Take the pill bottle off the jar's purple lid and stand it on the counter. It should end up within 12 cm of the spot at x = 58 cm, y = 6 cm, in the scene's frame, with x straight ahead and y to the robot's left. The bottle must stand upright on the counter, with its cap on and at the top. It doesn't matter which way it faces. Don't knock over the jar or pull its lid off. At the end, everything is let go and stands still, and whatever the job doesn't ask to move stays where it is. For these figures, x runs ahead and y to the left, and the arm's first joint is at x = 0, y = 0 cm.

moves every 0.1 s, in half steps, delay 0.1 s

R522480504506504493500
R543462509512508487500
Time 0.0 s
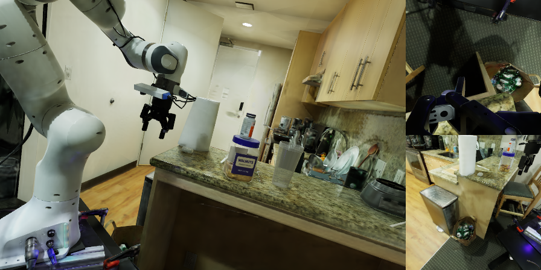C511 R464556476491600496416495554088e402465383

R577432515521514477500
R601406518526518470500
R617392521529522467500
R621388520531522466500
R623392520532522464500
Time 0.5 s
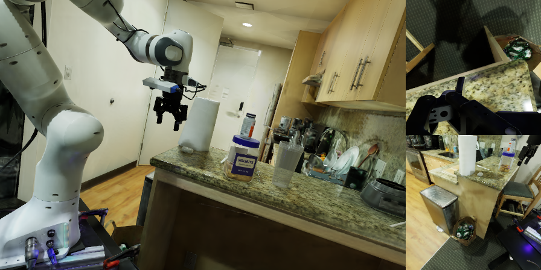C511 R479544480505599510420498560088e399465382

R625398521532524464500
R627404522529524465500
R629408522529524465500
R621420522526520470500
R611434521523518473500
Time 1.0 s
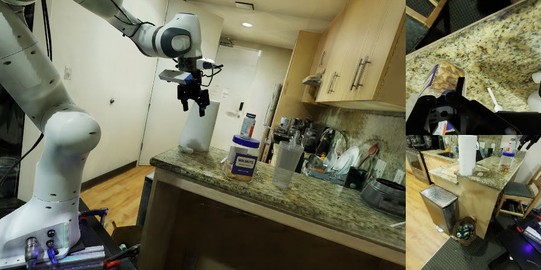C511 R502526484529591528429501571088e397466382

R604444523520518477500
R576460517513514483500
R578464517513512485500
R584462519516512482500
R592460519516514480500
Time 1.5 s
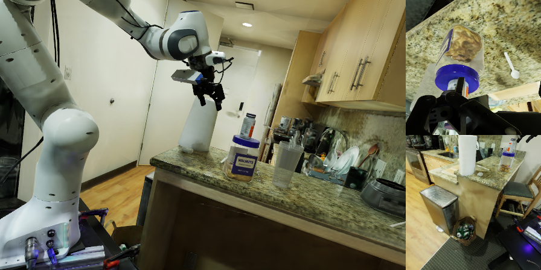C511 R517518487543583536435501576088e399464386

R579468515513512485500
R571476515507510490500
R564478515504506493500
R562480515504506495500
R557482513502504494500
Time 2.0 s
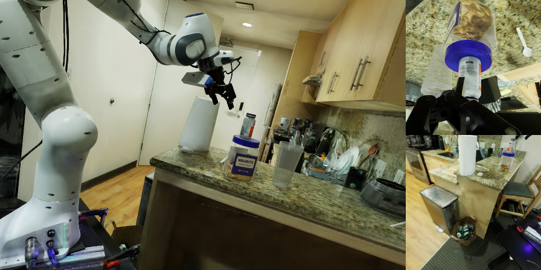C511 R529514489551576539440499580088e404462391

R551484511
R545484509
R539484508
R538484507501502496500
R536486507
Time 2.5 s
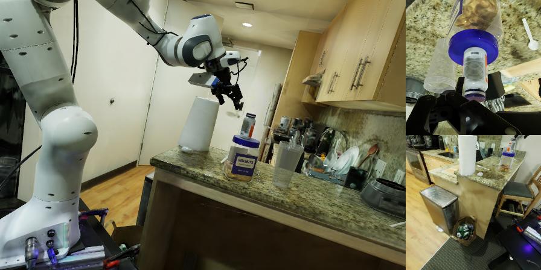C511 R535513490553575539441499581088e408461394

R536486507
R530488505
R524488505
R519488506
R515488505
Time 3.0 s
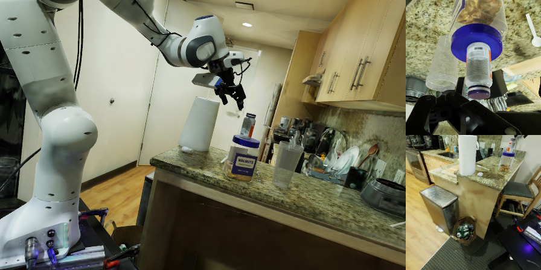C511 R538513491553575539442499581088e410461395

R515490505
R512492502
R510496501
R506498500
hold
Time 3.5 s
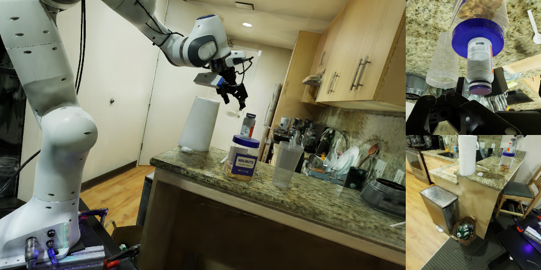C511 R539511491554575539441499581088e411460396

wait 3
R515510500
R533520502
R553534510
R569544521
R575552535
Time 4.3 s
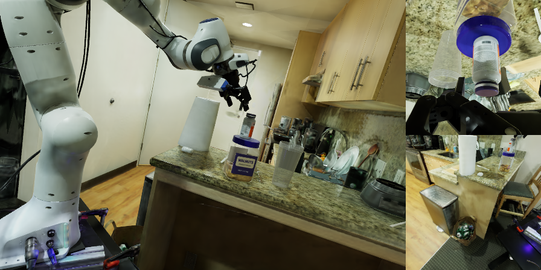C511 R545515491555574539441501581088e415460399

R574554545
R564552551
R554546550
R540534541
R529526534
